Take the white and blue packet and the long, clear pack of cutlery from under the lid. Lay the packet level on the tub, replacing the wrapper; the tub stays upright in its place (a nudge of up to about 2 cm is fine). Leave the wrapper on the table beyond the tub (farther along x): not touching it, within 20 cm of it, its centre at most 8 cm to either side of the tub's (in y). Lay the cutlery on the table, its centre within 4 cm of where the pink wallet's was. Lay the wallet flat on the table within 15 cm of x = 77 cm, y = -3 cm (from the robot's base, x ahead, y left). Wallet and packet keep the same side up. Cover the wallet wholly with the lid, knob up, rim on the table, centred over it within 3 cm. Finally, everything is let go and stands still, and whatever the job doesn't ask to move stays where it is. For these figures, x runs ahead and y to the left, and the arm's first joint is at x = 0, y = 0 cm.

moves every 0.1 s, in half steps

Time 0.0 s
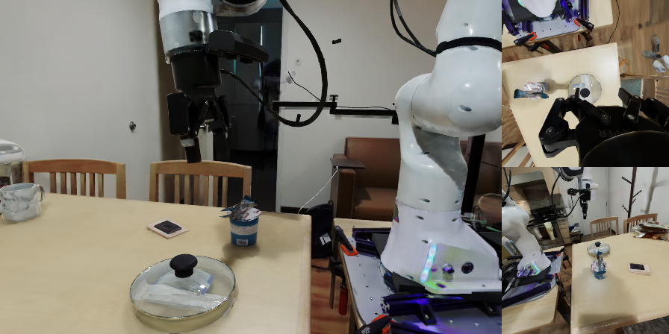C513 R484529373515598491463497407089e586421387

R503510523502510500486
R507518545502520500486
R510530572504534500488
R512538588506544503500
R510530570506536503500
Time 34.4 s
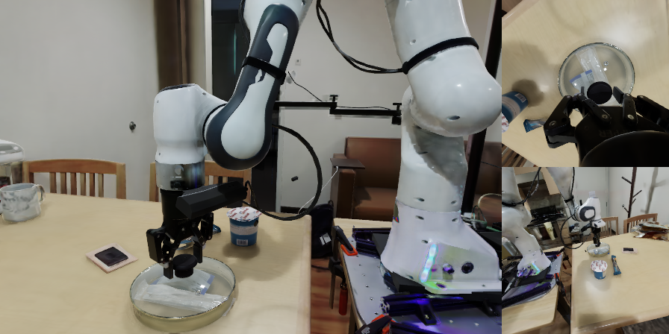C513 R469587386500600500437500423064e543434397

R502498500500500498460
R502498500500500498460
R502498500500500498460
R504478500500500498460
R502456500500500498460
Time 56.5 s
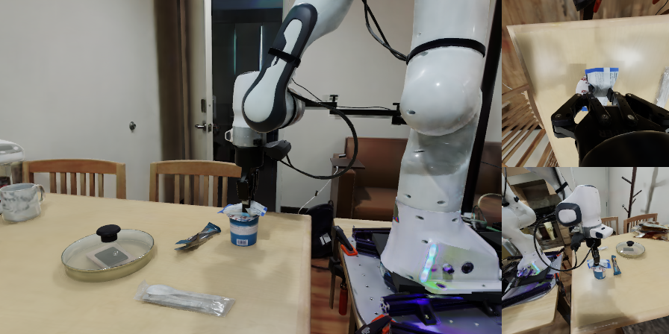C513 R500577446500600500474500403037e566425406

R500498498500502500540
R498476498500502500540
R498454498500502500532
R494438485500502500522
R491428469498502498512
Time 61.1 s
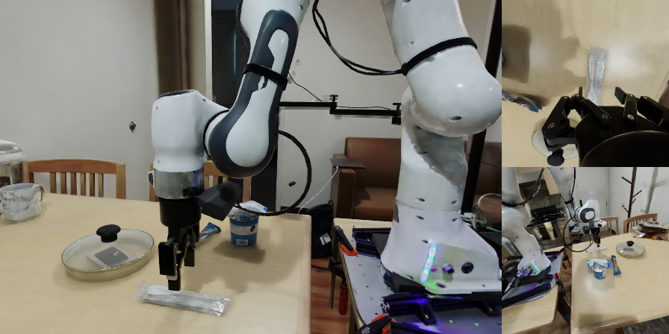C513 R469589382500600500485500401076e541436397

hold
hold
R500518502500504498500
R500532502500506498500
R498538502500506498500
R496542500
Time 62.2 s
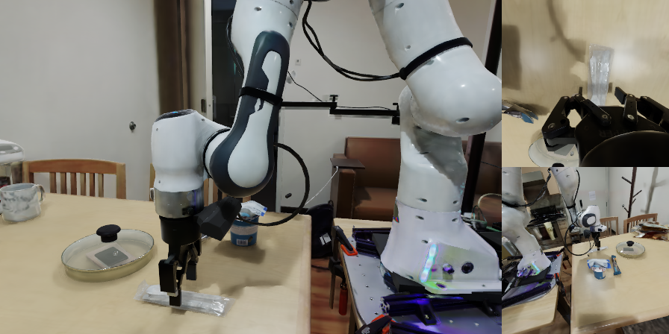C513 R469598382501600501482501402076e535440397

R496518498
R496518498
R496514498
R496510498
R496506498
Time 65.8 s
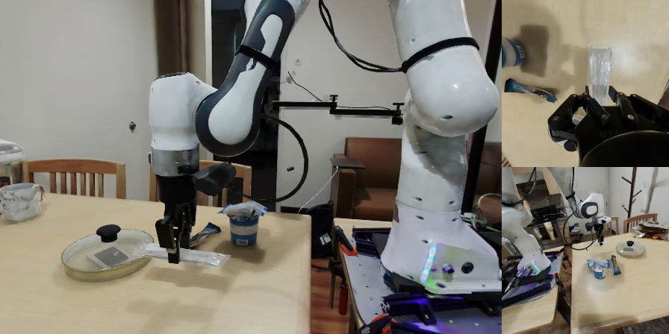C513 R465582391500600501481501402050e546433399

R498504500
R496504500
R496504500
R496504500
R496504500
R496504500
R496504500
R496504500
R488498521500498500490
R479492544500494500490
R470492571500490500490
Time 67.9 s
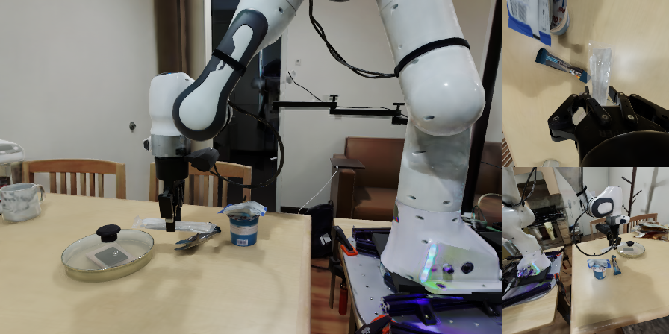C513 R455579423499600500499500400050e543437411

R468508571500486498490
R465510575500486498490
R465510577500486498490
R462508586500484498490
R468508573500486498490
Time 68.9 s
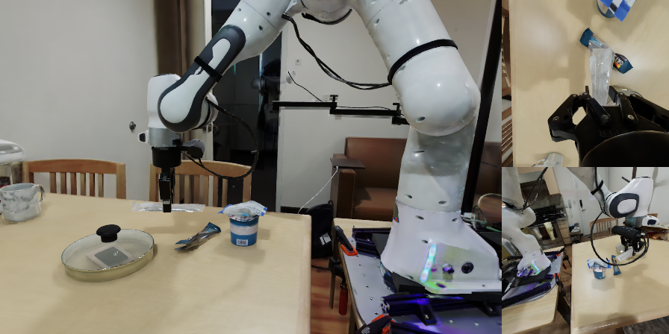C513 R445579450499600500514500401050e538445422

R464538588
R467552577
R474570555
R480576538
R483572526
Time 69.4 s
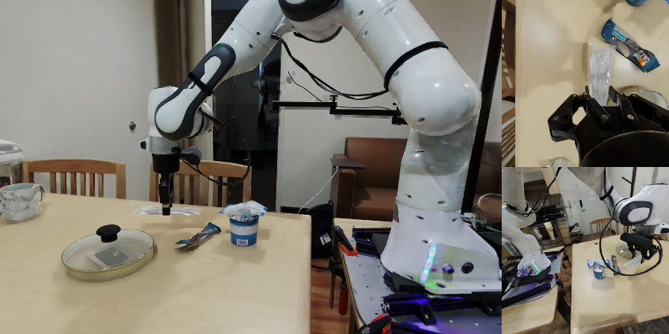C513 R440587461499600498514498401050e533454429

R486564521504496496490
R488554519506496499490
R488544519508496499490
R488538517508496501490
R488534517508496501490
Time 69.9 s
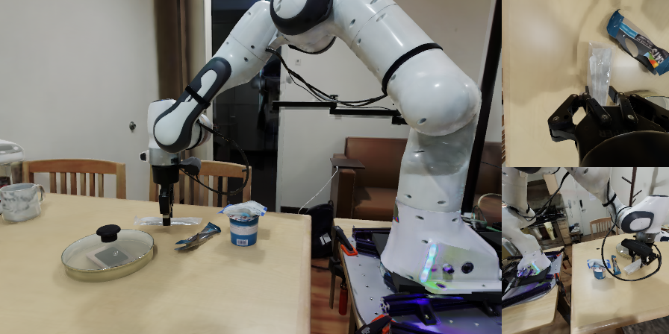C513 R440595462501600496514496401050e530460431

R488532515508496501490
R490532515510496501490
R490532515510498501490
R490530515510498501490
R490524515510498501490
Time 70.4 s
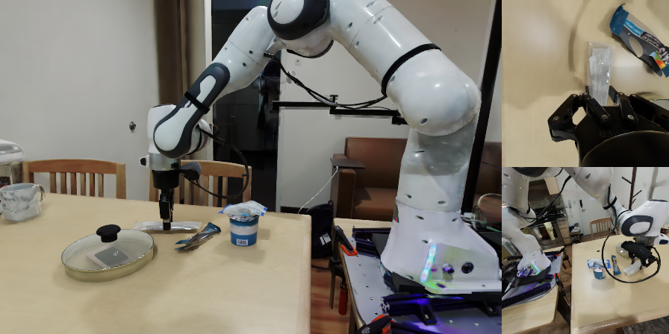C513 R440598462501600496515496401050e529462432

R488518515510498503490
R488514515510498503490
R490512515510498501490
R492512515510498501490
R493512511508498501490
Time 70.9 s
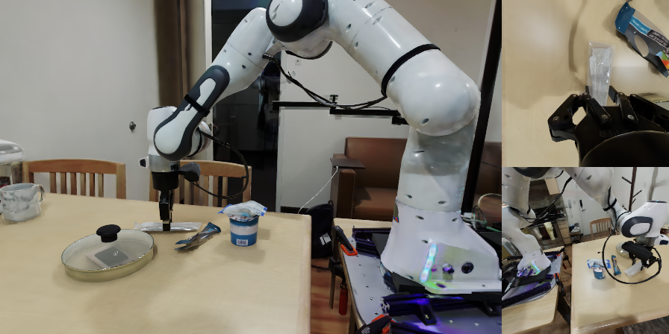C513 R440599463500600498516498401050e529463432

R495510506
R496506504
R498500502
hold
hold
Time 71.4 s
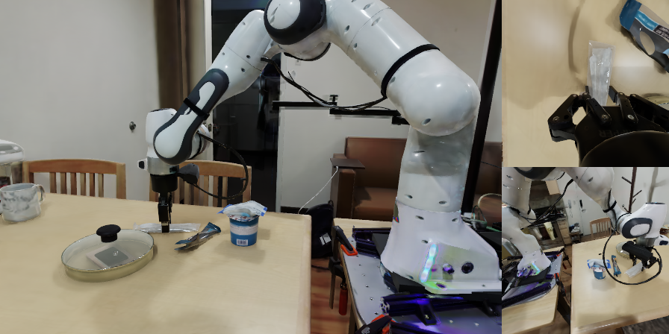C513 R438600464500600501516501401050e528464431

hold
R504498498
R504498498
R504498498
R504498498
R504498498
R504498498
R504498498498500500532
R504498498498500500532
R504480498498500500532
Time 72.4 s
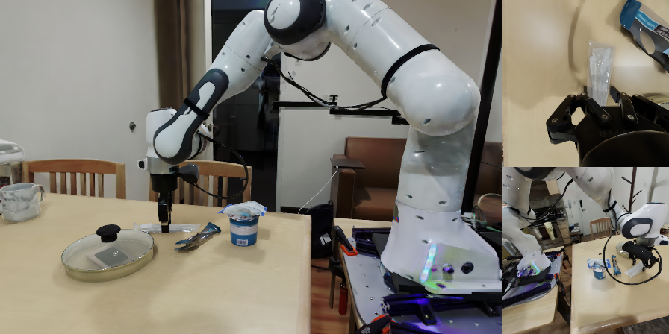C513 R438600464500600501516501401062e528464431

R504460498498500500524
R504426498498500500514
R507394495498500498505
R511374489
R516364486
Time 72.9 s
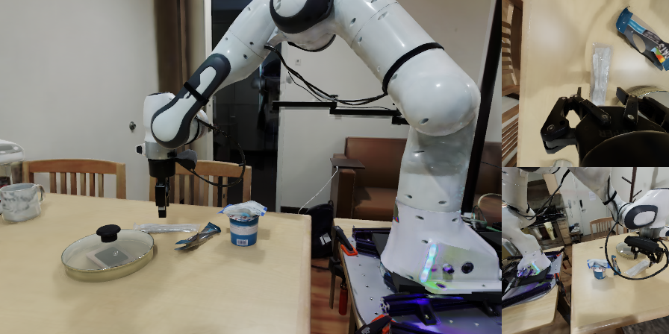C513 R436587466499600503516503401081e531458429

R518382482494500497500
R521404478492500497500
R521442478492500497500
R519472478492498497500
R514490479492498497500
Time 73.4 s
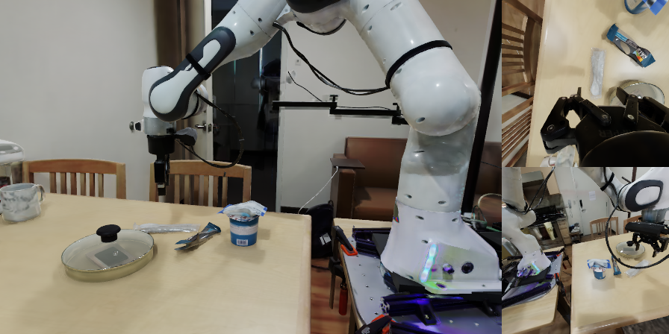C513 R437573466499600504515504401081e535450426

R512498479490498499500
R510496481492498499500
R508494483492498499500
R508494487494498499500
R505492491
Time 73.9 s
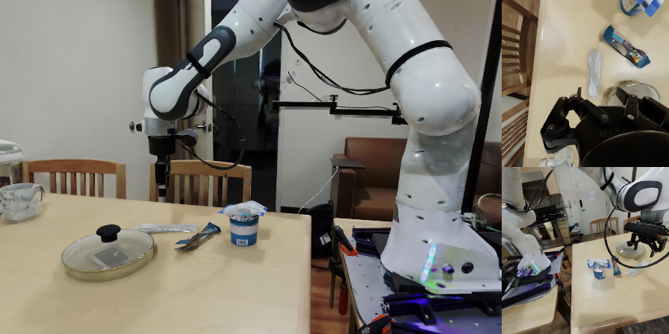C513 R438573464500600501515501401081e536450426

R505494494
R502496498
hold
hold
hold
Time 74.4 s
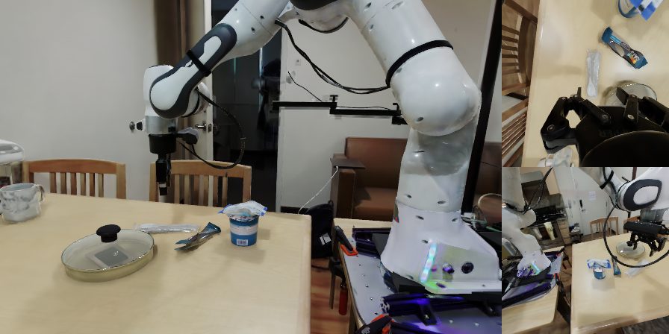C513 R439572464500600500516500401081e537449426

hold
hold
hold
hold
hold
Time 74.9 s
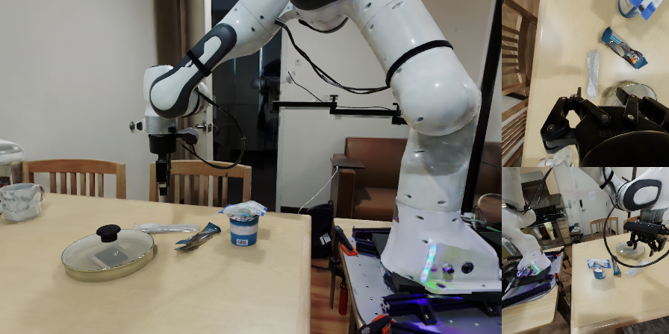C513 R439572464500600500516500401081e537449426

hold
hold
hold
hold
hold
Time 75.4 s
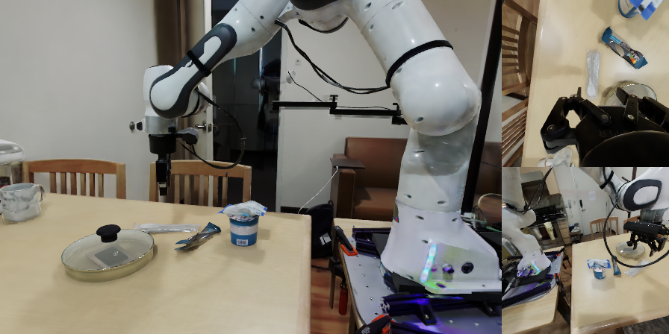C513 R439572464500600500516500401081e537449426

done
